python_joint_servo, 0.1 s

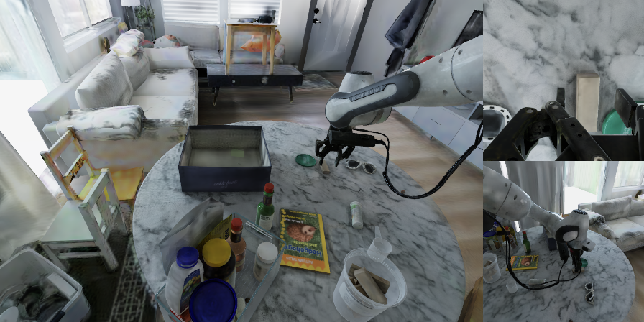R joints -19 49 -7 -80 7 129 17, 663 -303 45, -1 1 -100, 72 70 0, 55. Camera 371 443 586, 57 -55 -61, -66 -75 5
arm.servo_j([-0.338, 0.859, -0.120, -1.392, 0.129, 2.252, 0.294])
arm.gripper.move(0.055)

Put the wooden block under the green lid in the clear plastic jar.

arm.servo_j([-0.342, 0.897, -0.113, -1.373, 0.132, 2.280, 0.265])
arm.gripper.move(0.056)
